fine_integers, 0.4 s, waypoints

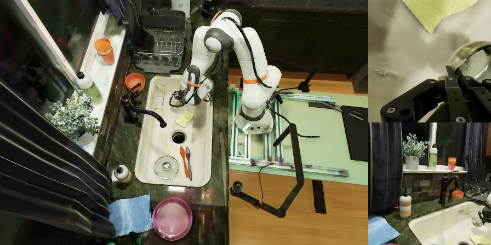R 414 -139 -116, 22 -4 -98, 87 47 17, 4. Camera 261 698 1221, 7 -45 -89, -99 -14 -1
41449,-13900,-11613,15218,25096,1212,410

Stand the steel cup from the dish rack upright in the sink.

42872,-13649,-16387,15206,24982,1336,0
